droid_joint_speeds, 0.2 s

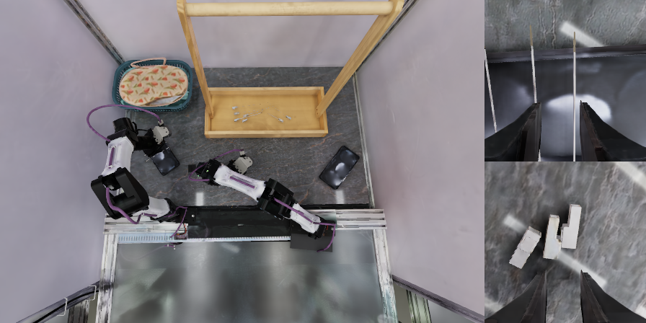R joints 68 137 113 -84 27 118, 189 51 21, 32 -42 -85, -71 -70 8, 21. L joints 29 95 59 -47 29 79, 288 405 51, 32 -38 -87, -78 -63 -2, 24. Camera 47 10 1004, 21 2 -98, 9 -100 0

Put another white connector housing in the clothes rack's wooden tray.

[0.00, 0.00, 0.01, -0.01, 0.00, 0.00, 0.76, 0.00, 0.00, 0.00, -0.01, 0.00, -0.01, 0.71]
